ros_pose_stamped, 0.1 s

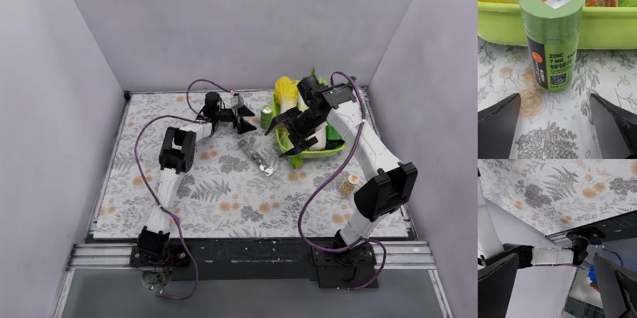R 283 -85 252, 12 46 -88, -78 -51 -37, 75. L 548 -23 42, 8 -99 -10, -100 -8 1, 72. Camera -197 11 943, 52 3 -85, 0 -100 -3
right_pose: {position: {x: 0.2829, y: -0.0853, z: 0.2522}, orientation: {x: -0.867, y: 0.433, z: 0.053, w: 0.240}}
right_gripper: {position: 0.0748}
left_pose: {position: {x: 0.5483, y: -0.0226, z: 0.0423}, orientation: {x: 0.548, y: -0.499, z: 0.491, w: 0.458}}
left_gripper: {position: 0.0720}

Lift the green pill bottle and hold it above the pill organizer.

right_pose: {position: {x: 0.3075, y: -0.0792, z: 0.2796}, orientation: {x: -0.857, y: 0.417, z: 0.002, w: 0.304}}
right_gripper: {position: 0.0756}
left_gripper: {position: 0.0725}
